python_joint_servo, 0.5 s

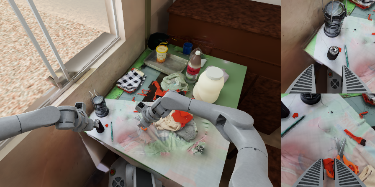R joints -18 -36 -83 -95 94 -59 -25, 539 -1 53, 28 29 -92, 72 -69 0, 27. L joints -52 68 159 -127 -137 20 45, 480 282 162, 38 0 -93, 1 -100 0, 68. Camera -5 10 1025, 63 -2 -78, -6 -100 -2
right.servo_j([-0.311, -0.633, -1.443, -1.664, 1.632, -1.030, -0.444])
right.gripper.move(0.027)
left.servo_j([-0.911, 1.190, 2.767, -2.214, -2.396, 0.355, 0.791])
left.gripper.move(0.068)

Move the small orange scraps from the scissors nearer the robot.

right.servo_j([-0.382, -0.727, -1.428, -1.857, 1.738, -1.000, -0.618])
right.gripper.move(0.021)
left.gripper.move(0.070)
